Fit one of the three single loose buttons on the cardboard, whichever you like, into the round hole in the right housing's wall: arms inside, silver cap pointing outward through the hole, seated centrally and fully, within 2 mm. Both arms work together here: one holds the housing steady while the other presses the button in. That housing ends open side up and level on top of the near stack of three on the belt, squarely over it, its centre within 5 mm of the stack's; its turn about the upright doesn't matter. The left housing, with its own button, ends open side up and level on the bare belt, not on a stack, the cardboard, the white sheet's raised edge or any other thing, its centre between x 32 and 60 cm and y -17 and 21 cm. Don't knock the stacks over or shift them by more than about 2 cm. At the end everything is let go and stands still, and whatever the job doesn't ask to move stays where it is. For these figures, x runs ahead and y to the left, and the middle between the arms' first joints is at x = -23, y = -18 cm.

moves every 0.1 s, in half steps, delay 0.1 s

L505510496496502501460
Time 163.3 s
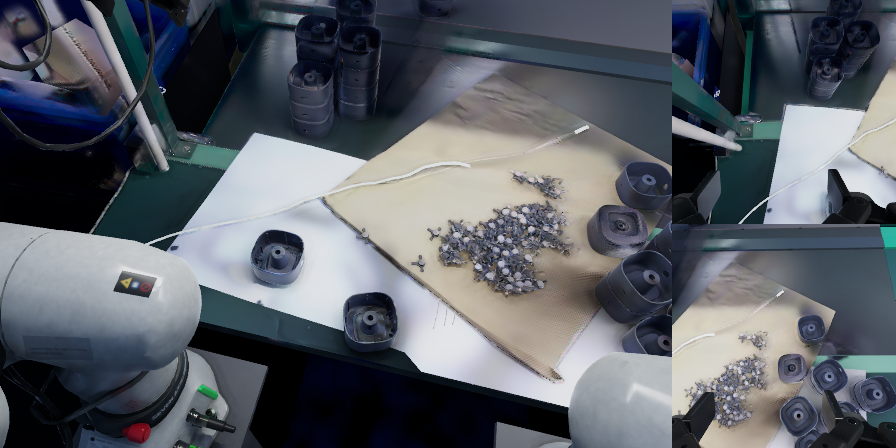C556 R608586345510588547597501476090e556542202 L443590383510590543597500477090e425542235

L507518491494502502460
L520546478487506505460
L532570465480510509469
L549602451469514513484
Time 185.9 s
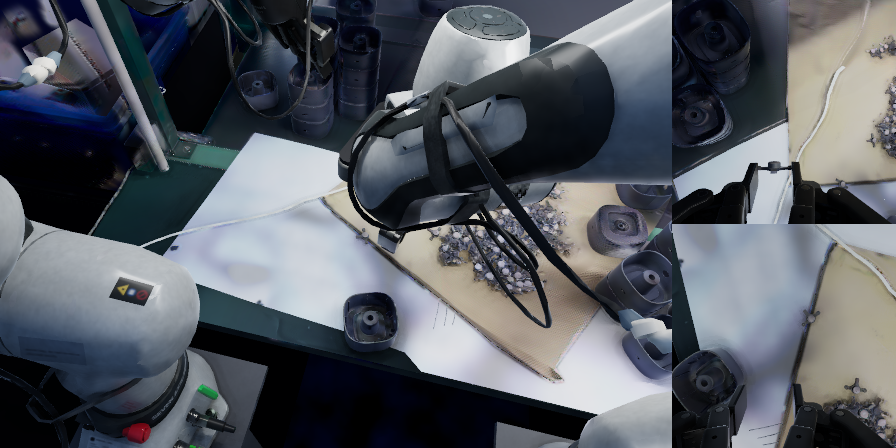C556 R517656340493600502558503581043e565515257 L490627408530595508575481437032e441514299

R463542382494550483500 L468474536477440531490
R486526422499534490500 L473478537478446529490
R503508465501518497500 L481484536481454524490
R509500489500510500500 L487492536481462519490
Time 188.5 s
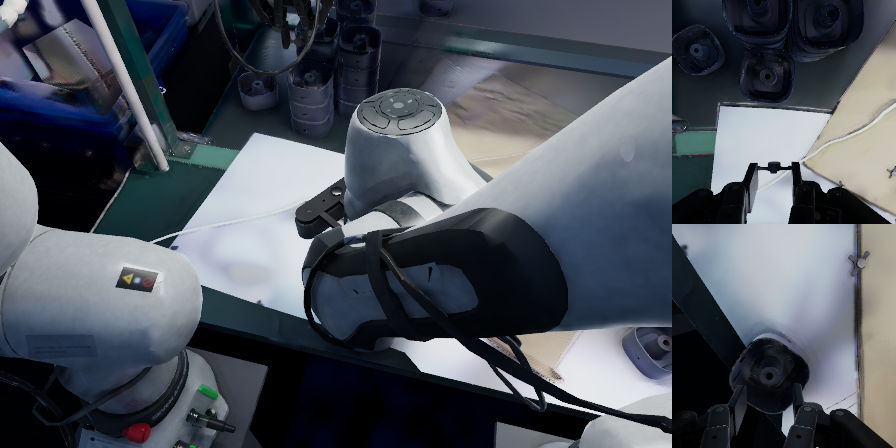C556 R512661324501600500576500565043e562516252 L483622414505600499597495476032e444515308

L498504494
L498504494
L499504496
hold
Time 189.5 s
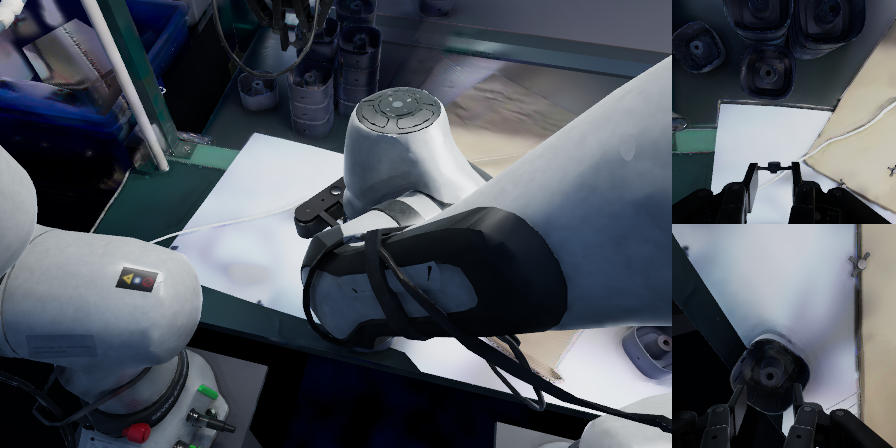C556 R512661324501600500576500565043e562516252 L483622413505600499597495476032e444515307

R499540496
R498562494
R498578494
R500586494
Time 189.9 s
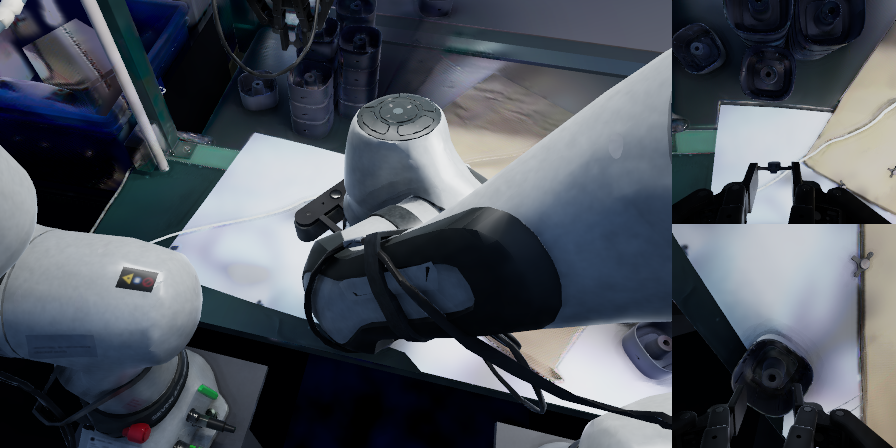C556 R512666323501600501576499566043e560516258 L483622413505600499597495476032e444515307

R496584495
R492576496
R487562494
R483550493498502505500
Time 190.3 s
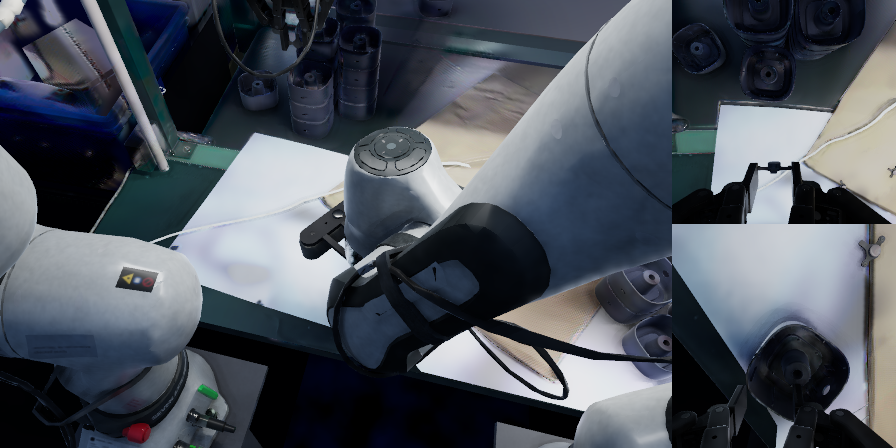C556 R514673324503600501576497565043e559516268 L483622413505600499597495476032e444515307

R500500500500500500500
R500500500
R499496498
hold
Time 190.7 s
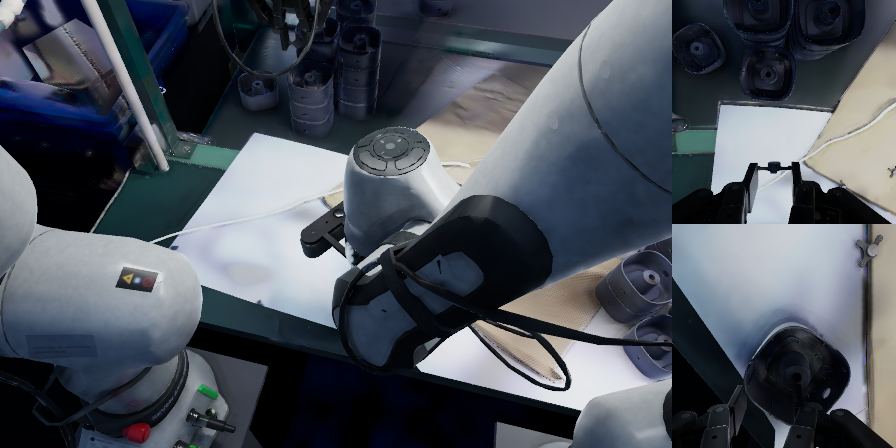C556 R514673325503600500576498564043e559516270 L483622413505600499597495476032e444515307

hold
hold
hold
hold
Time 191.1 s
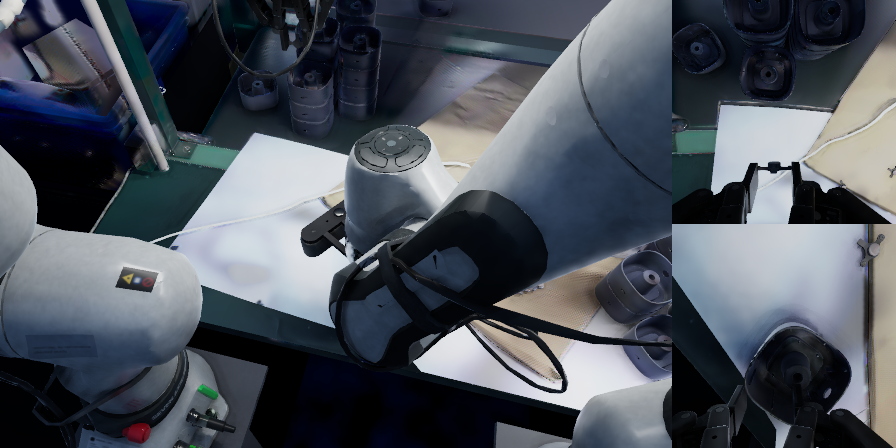C556 R514673324503600500576498565043e559516270 L483622413505600499597495476032e444515307

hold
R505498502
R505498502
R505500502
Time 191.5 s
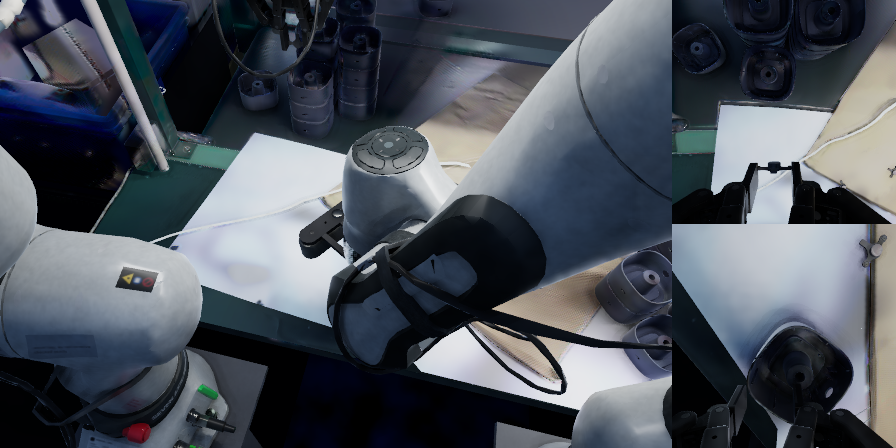C556 R514673324503600500576498565043e559516269 L483622413505600499597495476032e444515307

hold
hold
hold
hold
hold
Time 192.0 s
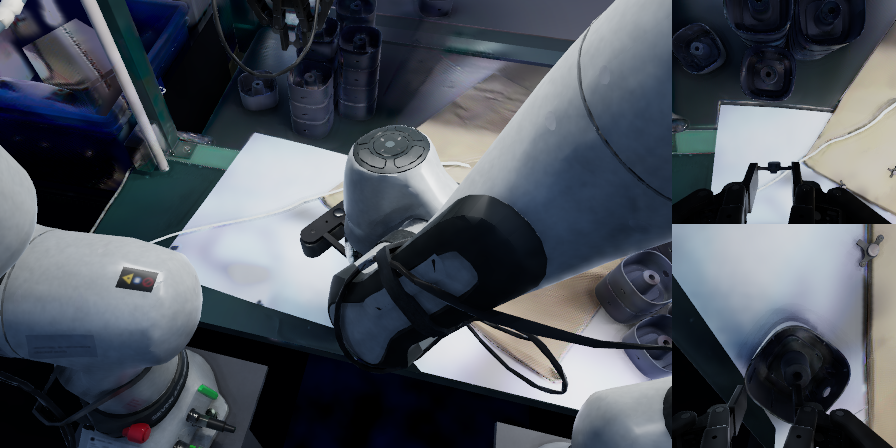C556 R514673324503600500576497565043e559516269 L483622413505600499597495476032e444515307

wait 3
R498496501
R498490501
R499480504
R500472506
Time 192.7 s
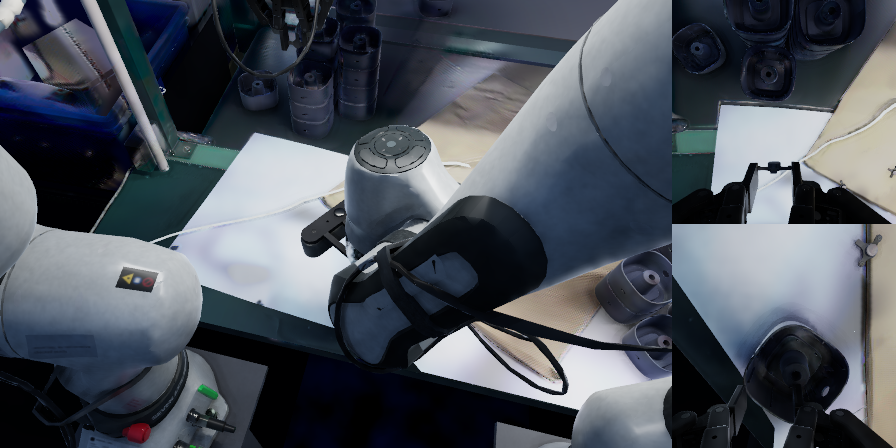C556 R514672325503600501576497565043e559516267 L483622413505600499597495476032e444515307

R502474518501498502500
R503480533
R504492537499500504500
R501504534496500506500
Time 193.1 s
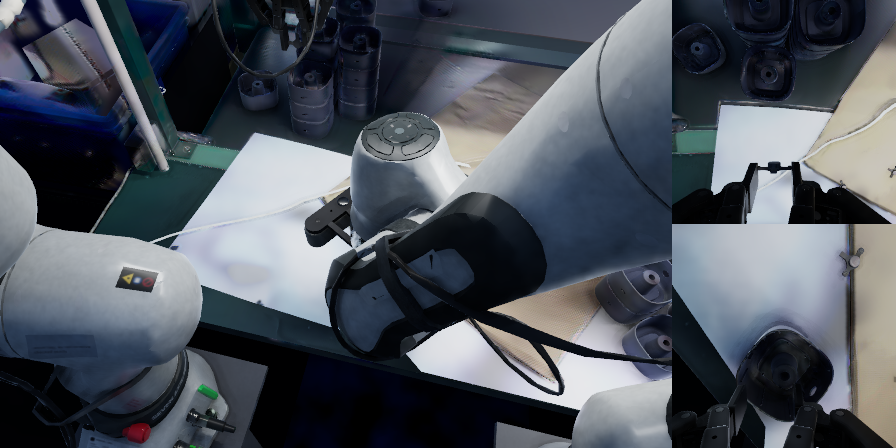C556 R516669328502600503576496565043e559516265 L483622413505600499597495476032e444515307

R498518526495500504500
R491530518495500504500
R486540509493500505500
R480548503491502505500
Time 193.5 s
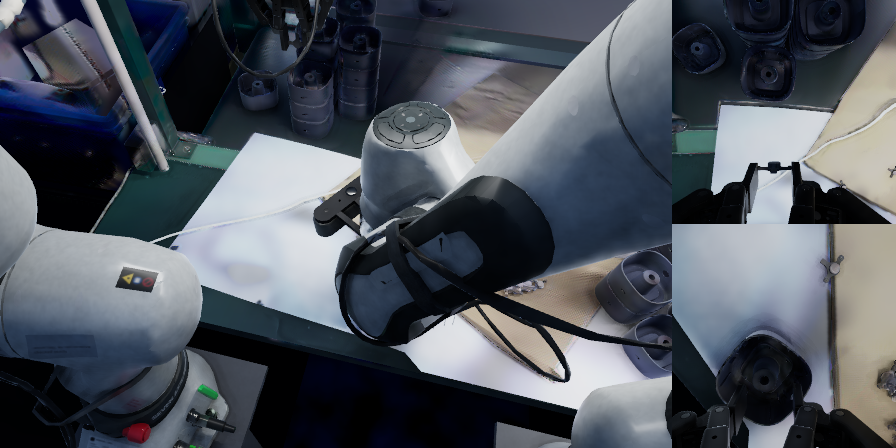C556 R519670332503600504575495566043e559516267 L483622413505600499597495476032e444515307

R476550498492504507500
R474550498492504507500
R472544499492504507500
R475538500492504507500
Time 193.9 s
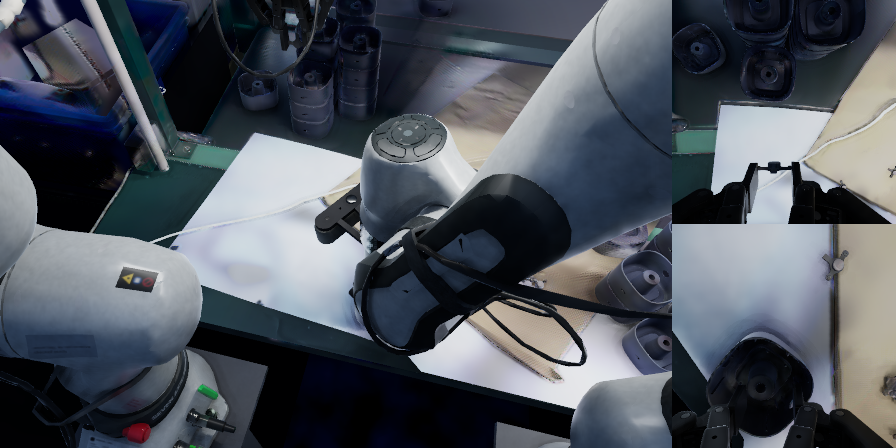C556 R519674332504600504574495567043e560516274 L483622413505600499597495476032e444515307

R475528500492504507500
R477522502494504506500
R477518502494504506500
R479516501496504506500
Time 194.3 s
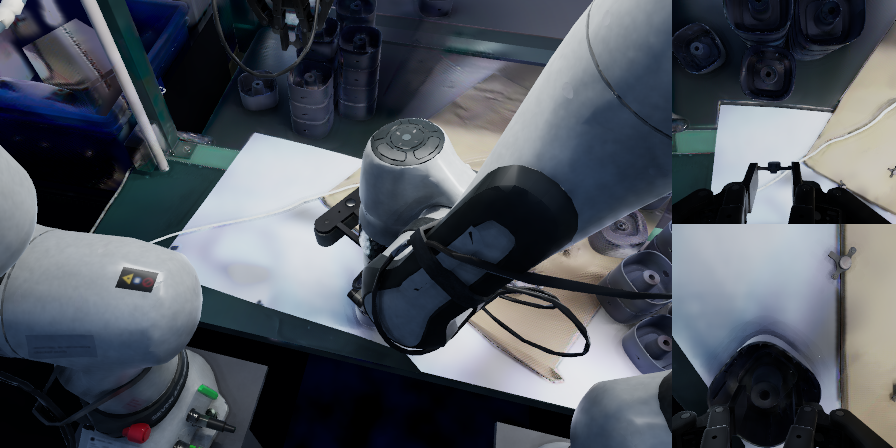C556 R518676332503600503575496567043e561517279 L483622413505600499597495476032e444515307

R479516501496504506500
R482518498495504504500
R485516494493502505500
R489514493494500502500
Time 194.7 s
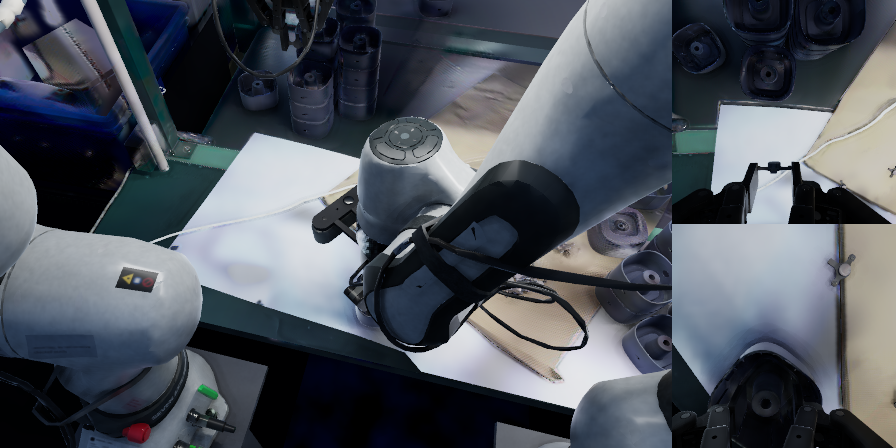C556 R516677333501600502576498565043e562518282 L483622413505600499597495476032e444515307

R494508494
R499502496
hold
R502494499
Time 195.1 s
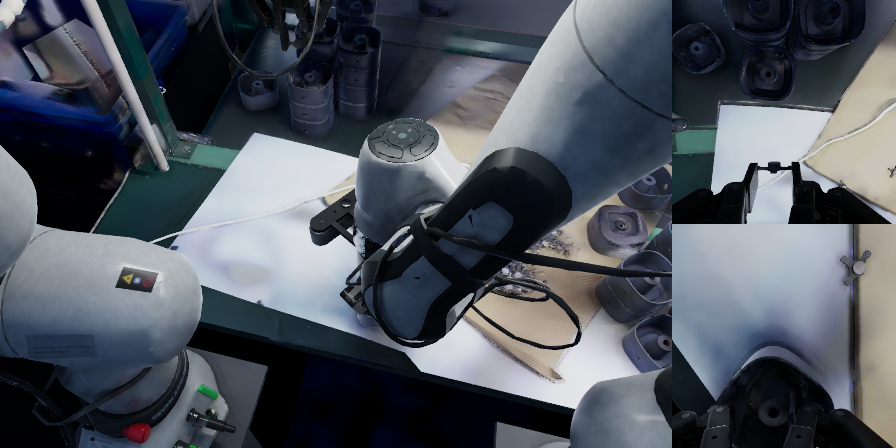C556 R515679332500600499576500565043e562519285 L483622413505600499597495476032e444515307

R503494501
R504494501
R505494502
R505494502
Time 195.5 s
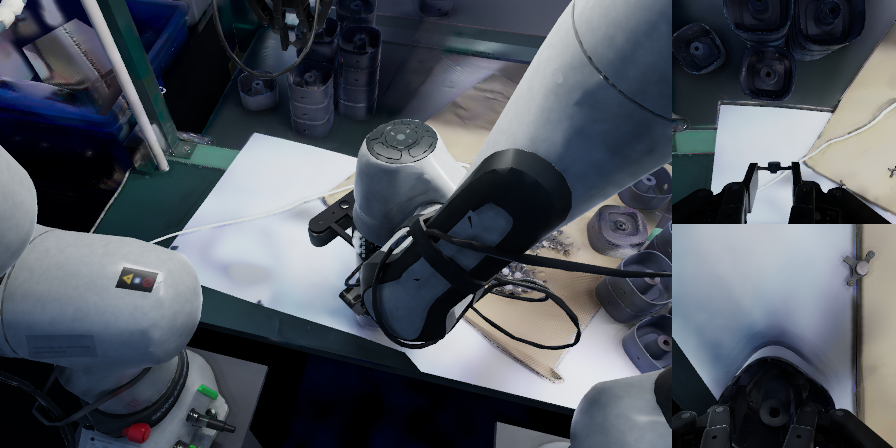C556 R515679331500600500575500566043e562519285 L483622413505600499597495476032e444515307

R505494502
R507494502
R507494502
R507496502
R506498500
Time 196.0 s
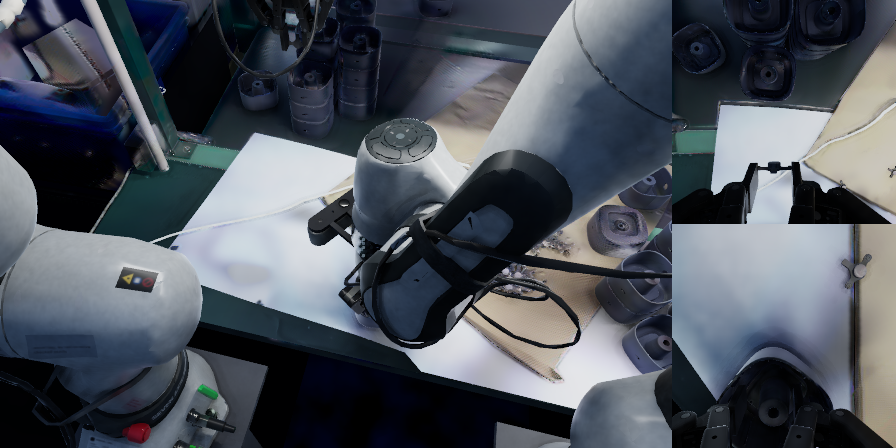C556 R515678332500600501575499566043e562518285 L483622413505600499597495476032e444515307

R507500495
R506502494
R504502494
hold
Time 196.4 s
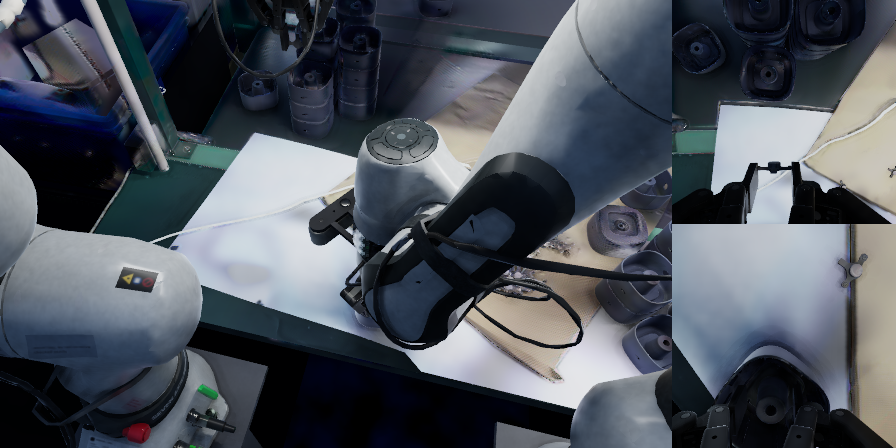C556 R516678332501600501575499566043e562518284 L483622413505600499597495476032e444515307

hold
hold
hold
R498500501500502500460
R498500501500502500460
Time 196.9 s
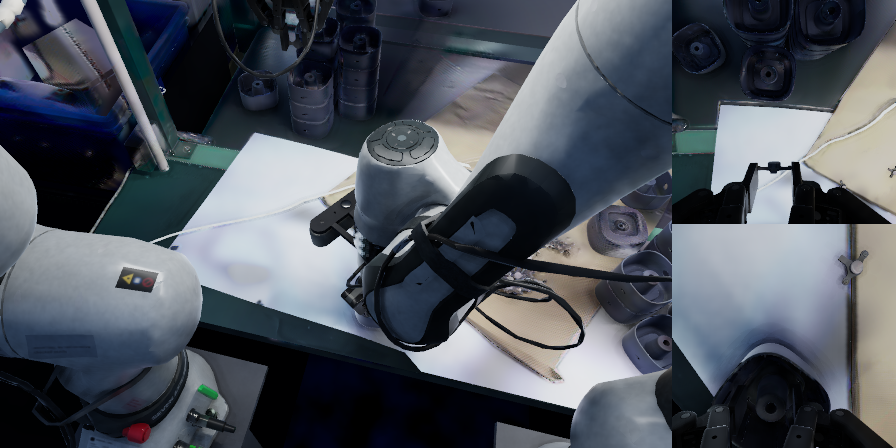C556 R516678332501600501576499566043e562518284 L483622413505600499597495476032e444515307

R498500501500500500460
R501500502500500500474
R500500500498500501476
R501500502498500501476
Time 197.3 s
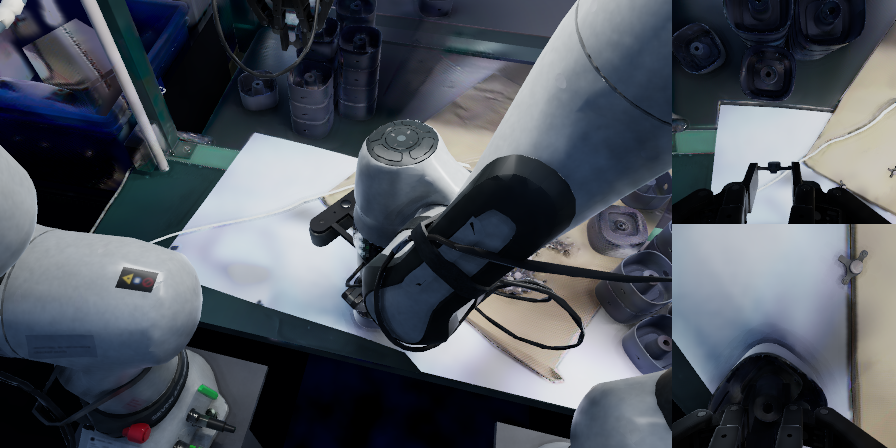C556 R516678332501600501576499565025e562518284 L483622413505600499597495476032e444515307

R499498503498492501476
R499498503498486501490
R497496503498464501490
R495494504498448501490
R491490505500426500490
